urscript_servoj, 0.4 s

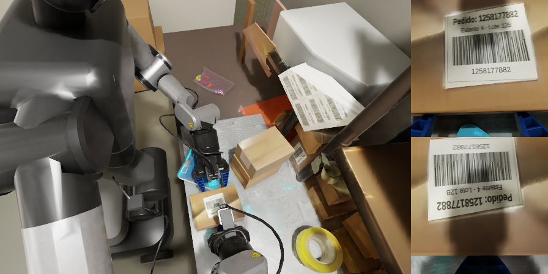R joints -10 -64 27 -83 80 -64 -10, 258 -296 48, -3 55 -83, 100 5 -1, 0. L joints -28 13 -53 -87 -137 -52 -53, 258 -162 48, 4 -67 -74, -100 -4 -2, 69. Camera 180 -392 807, 10 51 -85, 98 -19 0
servoj([-0.1819, -1.1111, 0.4776, -1.4508, 1.4037, -1.1156, -0.1797]) # right
rq_move(255) # right
servoj([-0.4857, 0.2219, -0.9267, -1.5251, -2.3874, -0.9006, -0.9252]) # left
rq_move(84) # left

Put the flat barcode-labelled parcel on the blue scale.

servoj([-0.1550, -1.1745, 0.4491, -1.5583, 1.3836, -1.1149, -0.1114]) # right
servoj([-0.5428, 0.2589, -0.9654, -1.6136, -2.3907, -0.9396, -1.0465]) # left
rq_move(85) # left
